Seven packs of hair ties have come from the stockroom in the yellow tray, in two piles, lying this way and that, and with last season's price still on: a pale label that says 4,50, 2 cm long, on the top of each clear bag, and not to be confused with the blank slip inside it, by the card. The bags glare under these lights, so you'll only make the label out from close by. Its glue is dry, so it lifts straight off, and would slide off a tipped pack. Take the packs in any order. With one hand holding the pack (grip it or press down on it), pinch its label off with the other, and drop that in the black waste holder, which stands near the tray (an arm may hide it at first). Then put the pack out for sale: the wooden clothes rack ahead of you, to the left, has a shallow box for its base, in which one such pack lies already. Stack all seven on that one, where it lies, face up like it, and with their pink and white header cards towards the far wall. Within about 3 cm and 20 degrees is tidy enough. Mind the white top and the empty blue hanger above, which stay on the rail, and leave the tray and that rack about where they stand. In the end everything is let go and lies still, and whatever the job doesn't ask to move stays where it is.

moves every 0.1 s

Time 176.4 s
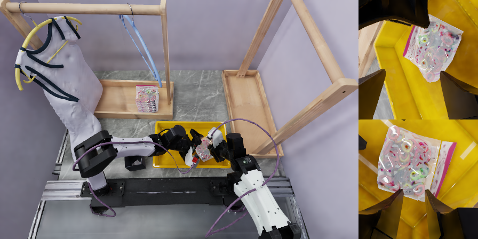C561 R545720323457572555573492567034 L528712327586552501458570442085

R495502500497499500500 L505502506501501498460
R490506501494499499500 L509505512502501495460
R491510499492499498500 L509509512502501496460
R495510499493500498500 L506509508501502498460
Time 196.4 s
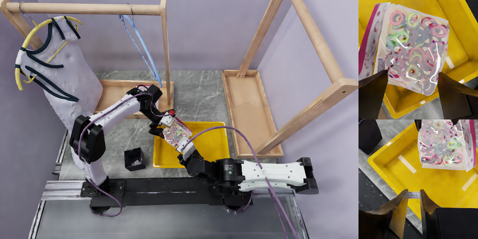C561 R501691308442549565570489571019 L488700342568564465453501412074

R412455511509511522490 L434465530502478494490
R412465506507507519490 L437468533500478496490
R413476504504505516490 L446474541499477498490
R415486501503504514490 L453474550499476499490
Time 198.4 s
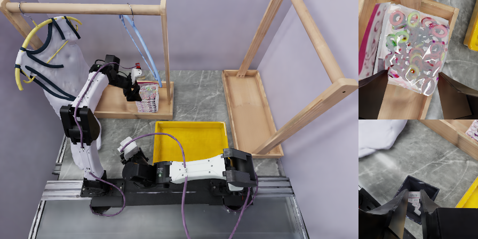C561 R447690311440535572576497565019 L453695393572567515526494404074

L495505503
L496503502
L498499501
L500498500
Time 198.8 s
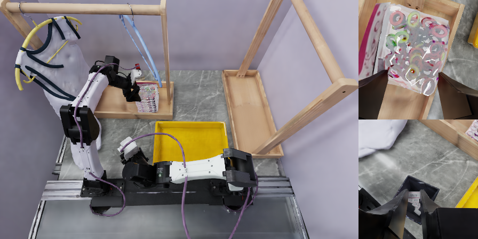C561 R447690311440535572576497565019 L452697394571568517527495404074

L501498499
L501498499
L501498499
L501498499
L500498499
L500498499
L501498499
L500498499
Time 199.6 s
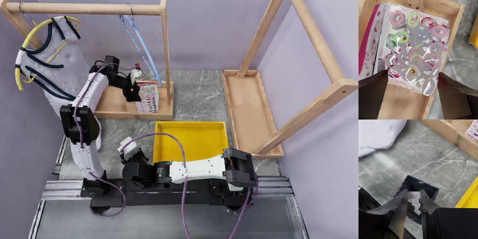C561 R448690311440536572576497565019 L452697394571568517527495404074

R501500500500499500514 L500498499500500500514
R500500500500499500511 L501498499500500500512
R500500500500499500509 L500498499500500500511
L500498499
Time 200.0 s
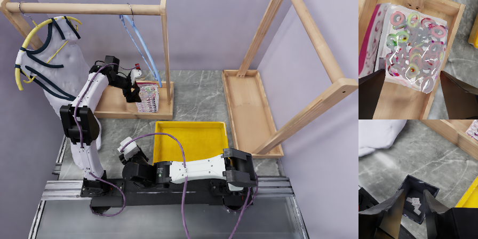C561 R448690311440536572576497565030 L452697394571568517527495404085

L500498499
L500498499
L500486498503500500500
L500475497506500499500
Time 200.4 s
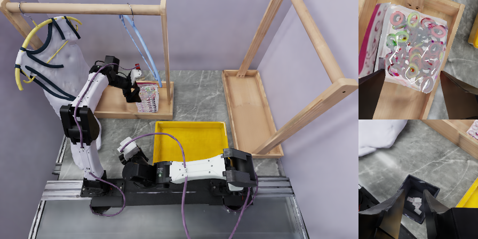C561 R447690311440536571576497565030 L452697394571568517527495404085

R503497498 L498455486506497499500
R505494496 L495436476506493498500
R514484486 L490439455504488497500
R522478476 L485453439502484496500
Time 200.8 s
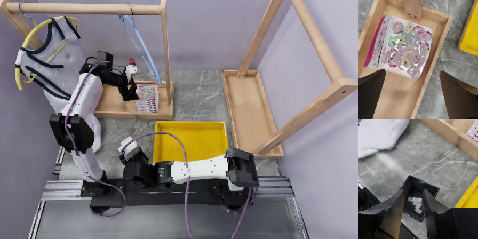C561 R449687309438535571575498566030 L451681385572565524533499406085

R525479473 L483484438499484496500
R526483477501503498500 L485502454500485497500
R519495490501505497500 L490509480501490498500
R513504499501505496500 L493512497501493499500
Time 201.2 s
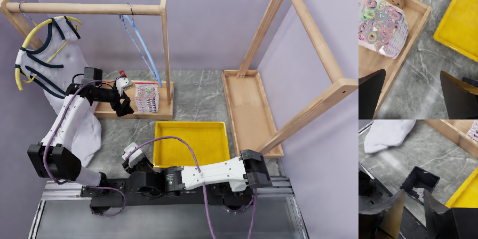C561 R454680301436535569573499568030 L447679367570564531544495410085

R508507503501505497500 L496506508503496500500
R505505503501504498500 L497504509503497500500
R504504503501504499500 L498501508504498501500
R504504503501504499500 L498499507504498501500
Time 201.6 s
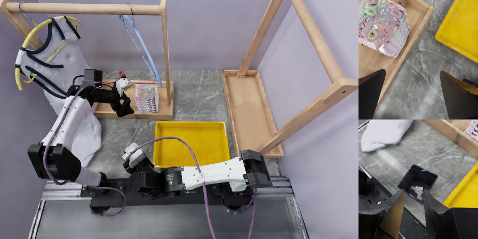C561 R454681301438535570574498567030 L446681368570563532546495411085

R504504502501503499500 L497499507503498501500
R502504501 L498499506503499501500
R501504500 L498499505
R500504499 L499499504
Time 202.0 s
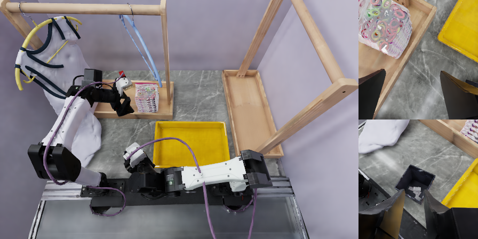C561 R455680302439535572576498565030 L446680369570563534547497412085

R500504499 L499500502
R500504499
R500504499
R499503499
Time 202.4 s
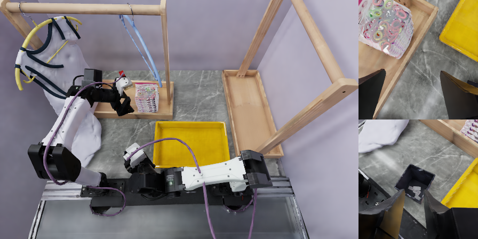C561 R455681302439535572576497565030 L446680369569563535547498412085

R499502500
hold
hold
hold
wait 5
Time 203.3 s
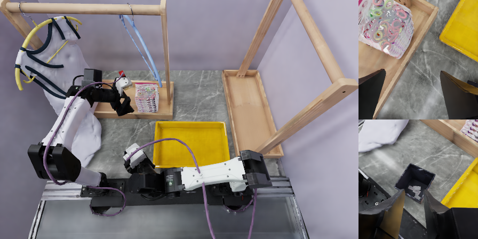C561 R455681302440535572576497565030 L446680369569563535547498412085

hold
hold
hold
hold
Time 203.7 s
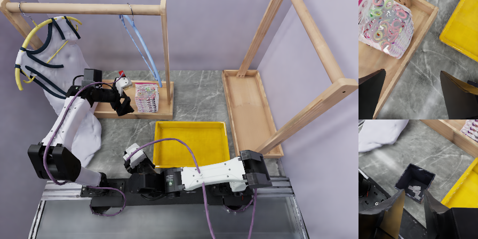C561 R455681302440535572576497565030 L446680369569563535547498412085

hold
hold
hold
hold
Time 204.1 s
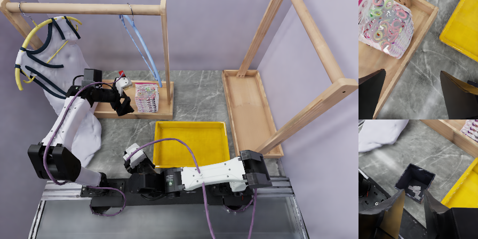C561 R455681302440535572576497565030 L446680369569563535547498412085

done
